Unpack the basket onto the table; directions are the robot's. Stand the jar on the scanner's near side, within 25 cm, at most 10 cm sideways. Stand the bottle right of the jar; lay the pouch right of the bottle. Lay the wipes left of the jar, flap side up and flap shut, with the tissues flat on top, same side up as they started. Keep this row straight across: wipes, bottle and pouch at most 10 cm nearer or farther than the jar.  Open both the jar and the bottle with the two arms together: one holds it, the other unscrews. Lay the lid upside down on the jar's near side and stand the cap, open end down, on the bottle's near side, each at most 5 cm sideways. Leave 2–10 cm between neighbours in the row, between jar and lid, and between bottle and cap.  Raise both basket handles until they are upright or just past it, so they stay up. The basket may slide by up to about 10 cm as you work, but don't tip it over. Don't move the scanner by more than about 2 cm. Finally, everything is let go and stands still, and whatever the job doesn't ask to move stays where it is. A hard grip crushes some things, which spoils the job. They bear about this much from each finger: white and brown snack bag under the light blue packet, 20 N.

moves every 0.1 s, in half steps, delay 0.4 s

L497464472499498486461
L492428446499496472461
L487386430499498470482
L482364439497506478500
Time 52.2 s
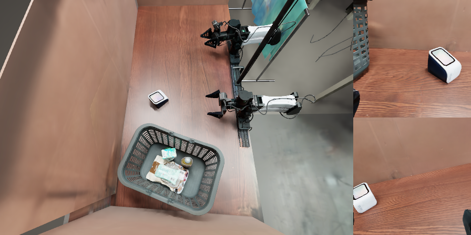C570 R538716463401502485486530594100 L537718348400507499498497600099

L476382437495510476500
L469396429495510476500
L461408415495506476500
L456414404495502478500
L456420396495498478500
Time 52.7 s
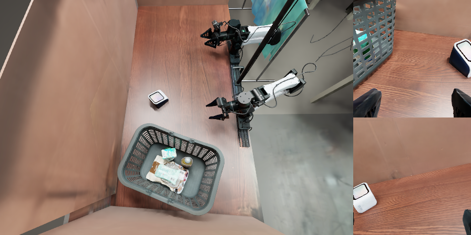C570 R538716463401502485486530594100 L536706330408536487484495599061

L458424388495496476500
L458422384493494476500
L455424378491492476500
L459440379491492474500
L462454383493492472500
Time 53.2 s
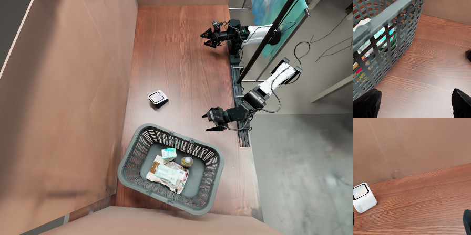C570 R538716463401502485486530594100 L528695309422561487478492597061

L466482399495496470500
L467502411497502470500
L471532431501508470500
L472552441503514470500
L474572457507518468500
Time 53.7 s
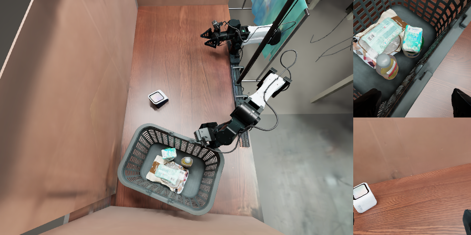C570 R538716463401502485486530594100 L519688287439578487471493596061

L473584465509522468500
L479554477503518482500
L483520485496512494500
L492488494492508502500
L492478498492506506500
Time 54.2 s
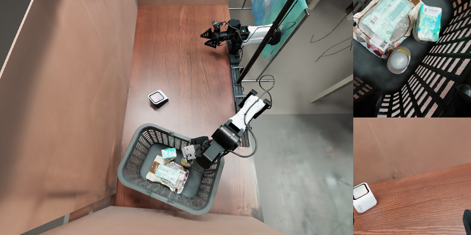C570 R538716463401502485486530594100 L514702278462593501475489596061

L494486500494506504500
L494488502496506504500
L496488502496504502500
L496490500
L498494500
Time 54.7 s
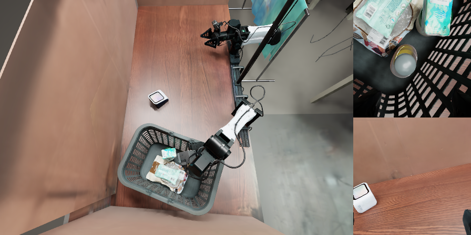C570 R538716463401502485486530594100 L513706275466594502478490597061

hold
hold
hold
hold
hold
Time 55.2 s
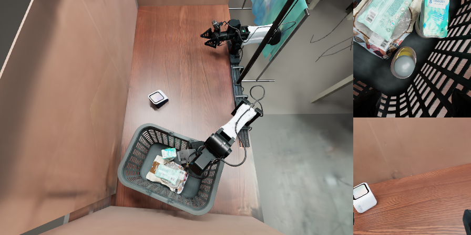C570 R538716463401502485486530594100 L512704276464593501481492598061

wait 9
L494528494502500494500
L488552488504500490500
L485570485505500486500
L485572483503500486500
L489552486502500488500
L494540490500500492500
L496532492
L496528494
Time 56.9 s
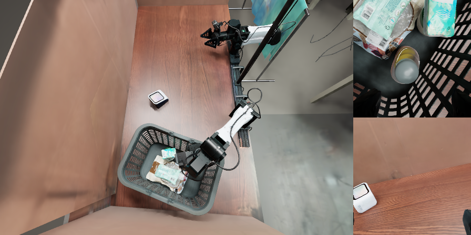C570 R538716463401502485486530594100 L510713274470595503480490598061

L500518500
L502506500
L500500500
L500498502
L502492502
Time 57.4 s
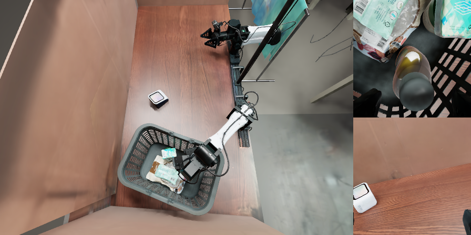C570 R538716463401502485486530594100 L509722273475597505480490598060

L502486502496498504500
L502474502494498506500
L500468500492498506500
L500466500494498506500
L500464500492500506500
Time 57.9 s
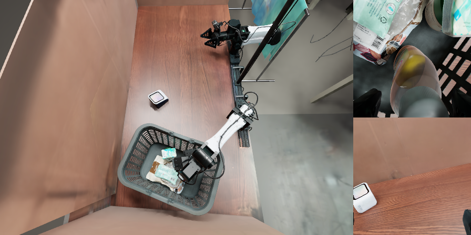C570 R538716463401502485486530594100 L510728273477597507480488597060

L498464500492500506500
L500464500494498506500
L500468500494498506500
L500478500496498506500
L500490500
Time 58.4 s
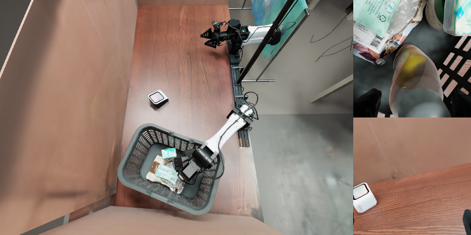C570 R538716463401502485486530594100 L510728273477597506480489597060

hold
L500510500
L500510500
L500508500
L500508500
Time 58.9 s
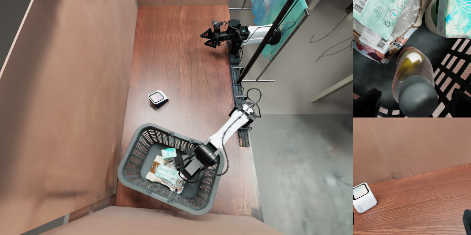C570 R538716463401502485486530594100 L509723273474596503480492598060

L498504500
hold
hold
hold
hold
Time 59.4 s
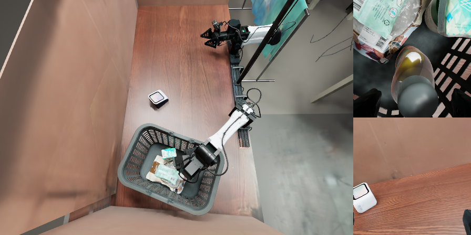C570 R538716463401502485486530594100 L509724273474596503480491598060

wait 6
L500502498500502498494
L500502498500500498494
L500504500500500498488
L502502500500500498488
L504502502500500498488
L502502500500500498488
L502502500500500498488
L502502500500500500488
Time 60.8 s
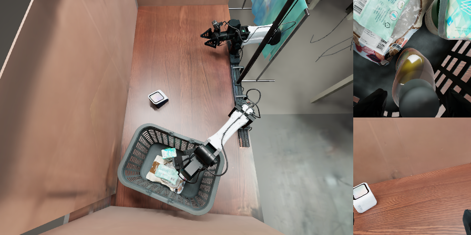C570 R538716463401502485486530594100 L509724272473596503480491598045

L502502502500500500488
L500504506502502500488
L502506508504502500488
L502506508504500500494
L502506508506502500494
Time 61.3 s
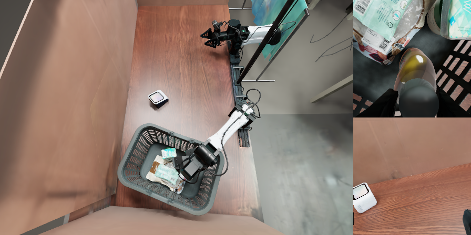C570 R538716463401502485486530594100 L509723272474597501479493598031

L502470508504500506494
L500434506501500514504
L500394504495494522500
L500362498485490531500
L514342501481482535500
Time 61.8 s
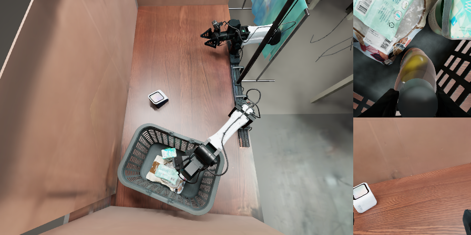C570 R538716463401502485486530594100 L510723272475597502479492598030

L528320505475476539500
L533300519472474545500
L531294529470474549500
L526308545472474551500
L522330559476476549500
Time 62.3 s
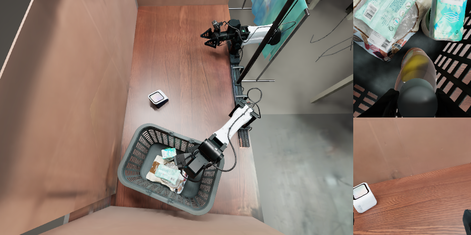C570 R538716463401502485486530594100 L511708273466594498474493596030

L515358581482482545500
L508374598484486543500
L506396612487494537500
L510410618487496535500
L511434626489504528500
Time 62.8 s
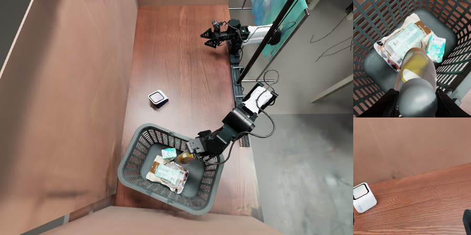C570 R538716463401502485486530594100 L514674281442577475461501592030

L511452632491510524500
L511470634495514518500
L509482634495516514500
L509496632494516510500
L511502628494516506500
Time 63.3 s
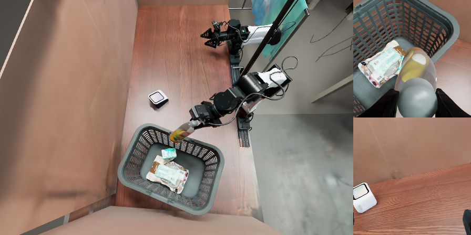C570 R538716463401502485486530594100 L512662308427563475467499594030

L513512620496514502500
L512520612496512500500
L512532606496510496500
L510538604496508492500
L508546598496506488500
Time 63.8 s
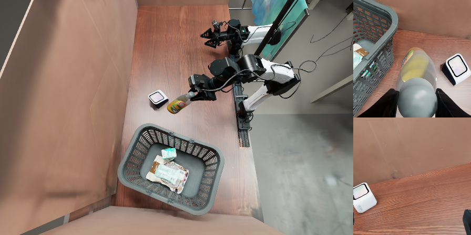C570 R538716463401502485486530594100 L511666340424564491488500599030

L504564596495504480500
L500580596495504476500
L500582598497506476500
L500578598497506476500
L502576600497506476500
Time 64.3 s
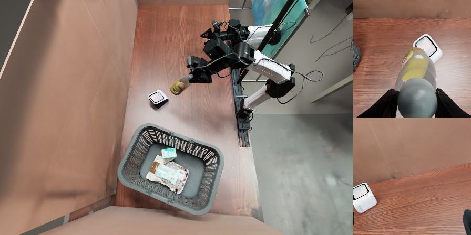C570 R538716463401502485486530594100 L512677367431573502504502600030

L500574602499508476500
L496562606501510480500
L496556608505510482500
L500560612509512482500
L504568610511512480500
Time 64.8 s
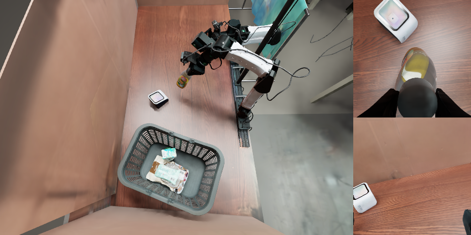C570 R538716463401502485486530594100 L513699391453588504516504599030

L506572608511514478500
L504564594511512484500
L501556582514510487500
L498540554512506496500
L495530532510502502500
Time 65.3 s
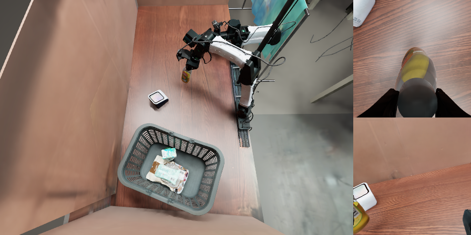C570 R538716463401502485486530594100 L514719412473596508526500597030

L497512516508500504500
L504508502
L504500502
L506500500
L504500500
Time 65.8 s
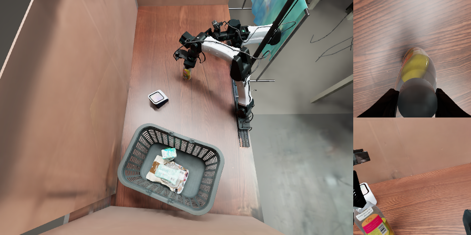C570 R538716463401502485486530594100 L514730423479597513530493595030

L506500500
L506500500
L504500500
L504500502
hold
hold
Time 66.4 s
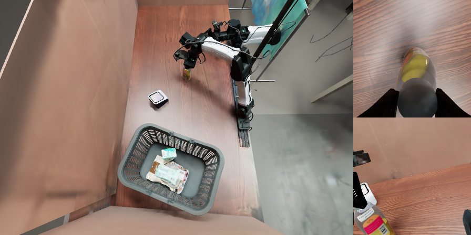C570 R538716463401502485486530594100 L514730422478597514530493595030

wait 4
R490498488489508482461 L502500502500502500540
R479494477479516465461 L502500502500502500540
R471480477468528455482 L498496498500500502532
R468460493464542457500 L492494494498498502512
R466460499460548457500 L496502490505512518505
R464460495458548460500 L499510486511524534500
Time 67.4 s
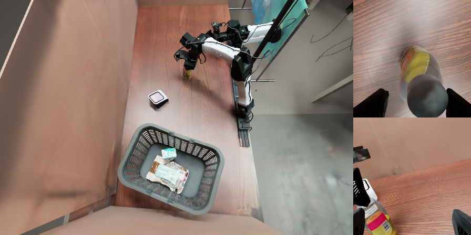C570 R537720458403514482487533593062 L516731423480597514530492595068

R463458487457546462500 L513514473512534542500
R463458479455544462500 L519506469510540546500
R463458471453542462500 L517508471508542550500
R463460463453540462500 L515516473506540550500
R464468455455540462500 L513526477508536548500
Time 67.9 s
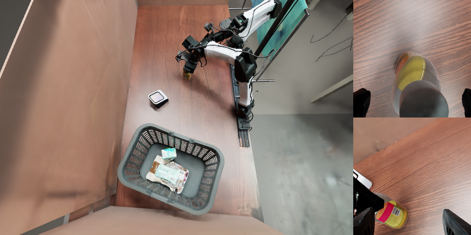C570 R532718453414550497523546586061 L516735424469592525539488591080

R464472449454540460500 L507532480510530546500
R464482443458540460500 L501540484516522543500
R462488439462542457500 L498546488518518543500
R464494435466544457500 L496558494522512541500
R461498431470546457500 L496582496521506535500
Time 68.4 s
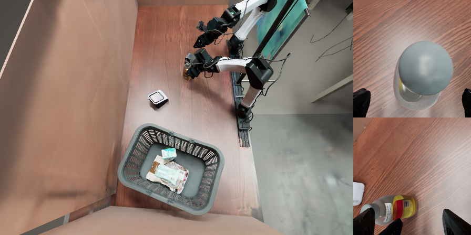C570 R526715447437578503560545566061 L518739422446570547561494579080

R463504427474548455500 L498600496519504529500
R461508421478548455500 L494602496519500527500
R461514417480550455500 L494578492509500514500
R463516415482550455500 L498560488
R478512437485536471500 L494516492
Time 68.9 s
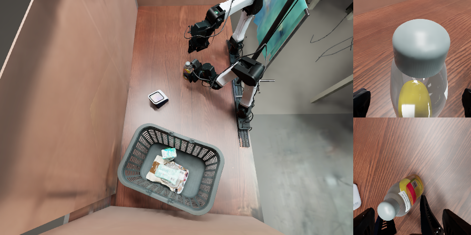C570 R520716436470595504587525541061 L515745424430529565568498573080

R486506458488522488500 L492502492
R499494480492512498500 L492506492
R499490486494506500500 L492504492
R502494490 L494506494
R502494490 L496506498
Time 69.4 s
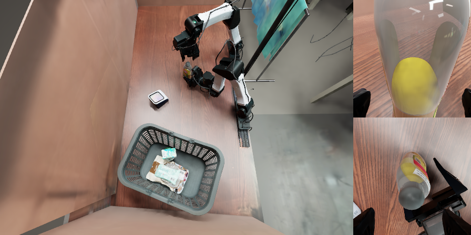C570 R513720424498600502599502516061 L516754424429523567569498573080

R502496494 L498506500
R500498496
hold
L496496500
R500506500 L496496500
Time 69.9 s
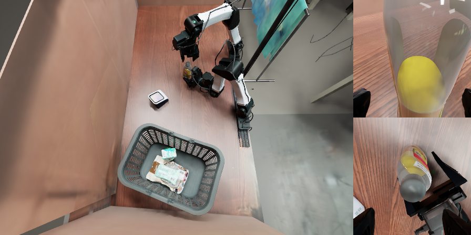C570 R513719423497600499599503514061 L515755423429523566568499573080

R500504500 L498496502
L498496502
L498496504
L500496502
L500498502
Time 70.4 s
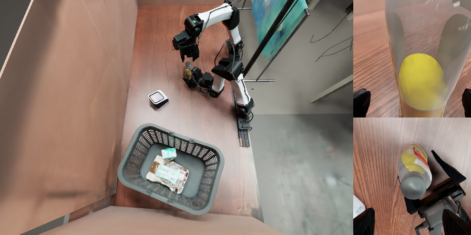C570 R513719423497600499599503513061 L515755423429523566568500573080

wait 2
R502518504502500498500 L500500502500500500492
R504534508504502494500 L500498502500500500492
R508548512504502492500 L500498502500500500484
R506552512504502494500 L500500500500500500484
R506538512504502494500 L500500500500500500484
R506528512 L500500500500500500484
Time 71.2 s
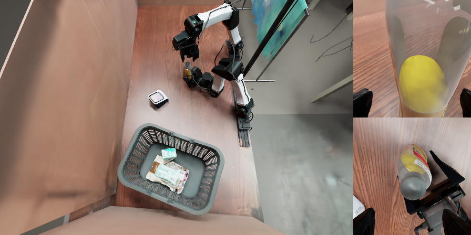C570 R513720423498600499599502513061 L514755423429523566568500573072

R504528510 L500500500500500500484
R506532510 L502500500500500500484
R506522512 L500500500500500500484
R506512510 L500500500500500500484
R504506510 L500500498500500500492
